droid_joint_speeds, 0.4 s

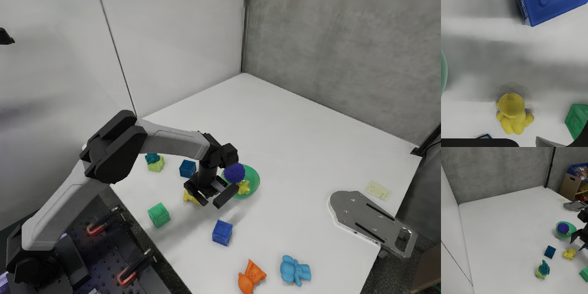R joints -12 144 108 -57 -7 77, 449 -28 91, -3 12 -99, -100 -2 3, 61. Camera 168 -418 741, 52 50 -69, 70 -71 1

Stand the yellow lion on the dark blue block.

[0.00, -0.01, 0.00, 0.00, 0.00, 0.00, 0.18]
